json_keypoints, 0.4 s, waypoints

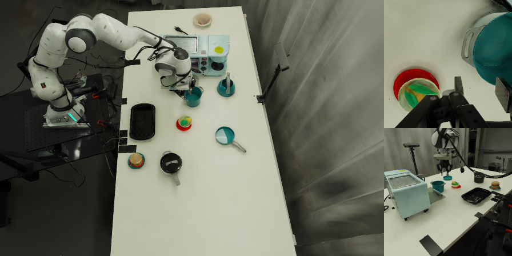R 681 -131 152, 5 1 -100, 91 40 5, 42. Camera 474 -960 1403, 12 43 -89, 96 -29 -1
{"arm": {"points": [675.7, -131.3, 272.1, 653.1, -143.0, 150.9, 709.6, -118.0, 153.7]}}

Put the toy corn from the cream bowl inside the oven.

{"arm": {"points": [653.0, -173.4, 276.3, 631.6, -198.1, 155.8, 678.8, -147.8, 156.8]}}
